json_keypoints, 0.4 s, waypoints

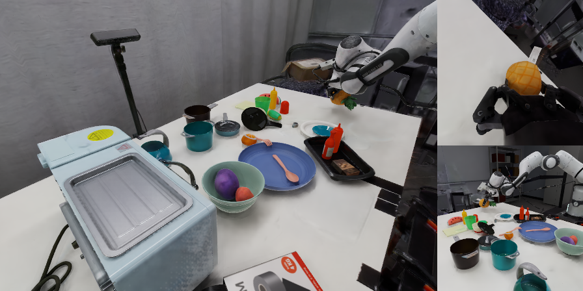R 592 -639 80, 10 -60 -79, -73 -58 35, 75. Camera 311 572 492, 57 -62 -54, -75 -66 -2
{"arm": {"points": [580.4, -566.8, 174.7, 627.0, -611.3, 62.8, 557.4, -667.0, 96.5]}}

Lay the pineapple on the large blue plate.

{"arm": {"points": [595.7, -415.8, 212.2, 607.0, -479.1, 107.2, 558.1, -496.1, 126.7]}}
